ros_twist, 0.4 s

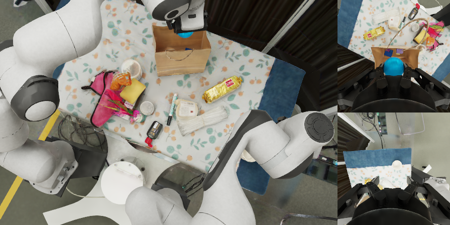R 356 -472 295, 0 0 -100, -100 3 0, 85. L 601 -70 324, -1 1 -100, -50 86 1, 50. Camera 149 -208 1248, 17 8 -98, 40 -92 -1

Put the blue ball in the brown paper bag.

right_twist: {linear: {x: 0.000, y: 0.000, z: 0.000}, angular: {x: 0.00, y: 0.00, z: 0.00}}
right_gripper: {position: 0.085}
left_twist: {linear: {x: -0.003, y: 0.001, z: -0.008}, angular: {x: -0.01, y: -0.01, z: 0.00}}
left_gripper: {position: 0.010}
